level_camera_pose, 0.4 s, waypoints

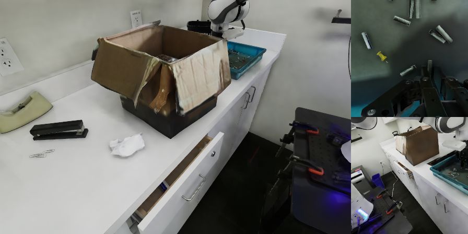R 216 415 969, 0 100 -1, -75 0 -66, 15. Camera 439, -1 64 76, 100 1 0
R554604492500600499425500434015

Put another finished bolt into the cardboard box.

R554606493500600499424500435014
